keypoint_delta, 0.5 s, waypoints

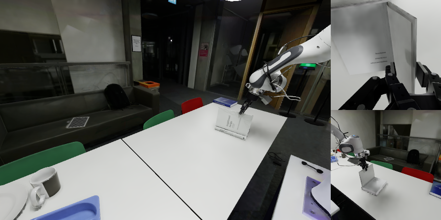R 561 378 878, -20 97 17, -72 -3 -69, 32. Camera 589, 1 39 92, 100 -4 0

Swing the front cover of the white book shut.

R566535584450503466452474457
